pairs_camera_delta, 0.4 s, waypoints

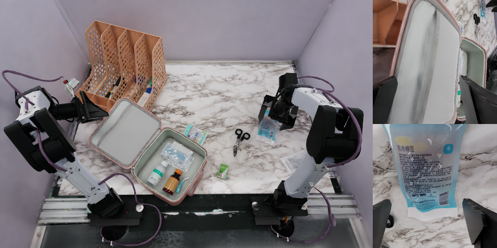R 377 -7 928, 10 29 95, 92 34 -20, 88. L -330 -37 814, 77 -21 60, 58 -14 -80, 79. Camera 854, 0 -49 -87

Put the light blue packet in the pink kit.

R: position x=+3 y=+26 z=+35 rotation rx=-0.4 ry=-0.9 rz=-1.2 grip=+1 | L: position x=+0 y=+0 z=+0 rotation rx=+0.0 ry=+0.1 rz=-0.1 grip=-1
